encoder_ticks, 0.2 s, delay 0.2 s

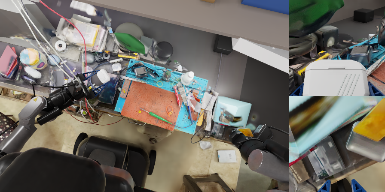R joints 45 -93 -19 -98 -99 43 -70, 246 -538 73, 23 3 -97, -46 -88 -14, 22. L joints 9 27 -18 -97 -48 -31 28, 367 88 71, 71 -70 -9, -70 -71 0, 61. Camera 233 -138 942, 12 2 -99, 24 -97 1
2559,985,1835,936,927,2537,1250,22,2154,2357,1839,945,1503,1699,2362,61

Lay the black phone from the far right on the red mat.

2554,1063,1851,1003,990,2441,1177,22,2154,2357,1839,945,1503,1699,2362,19
